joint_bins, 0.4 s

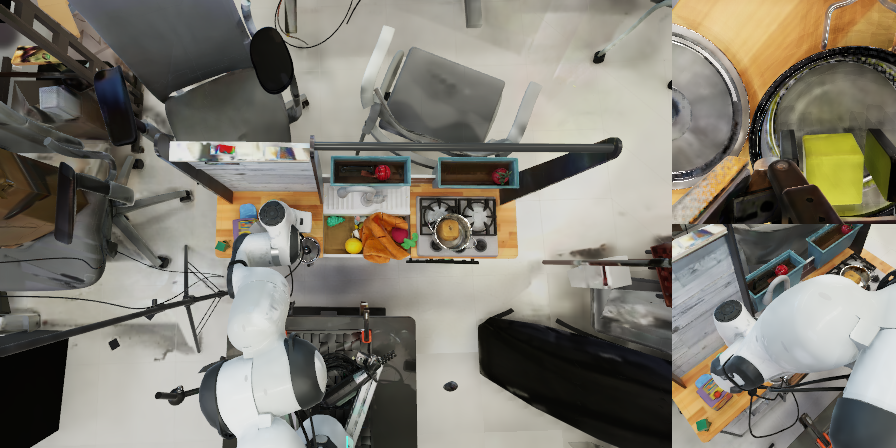R joints 20 62 -7 -91 11 152 53, 629 147 138, -2 -2 -100, 72 70 -2, 43. Camera 528 -16 1308, 10 0 -99, 4 -100 0

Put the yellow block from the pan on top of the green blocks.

128 128 128 129 128 127 129 109
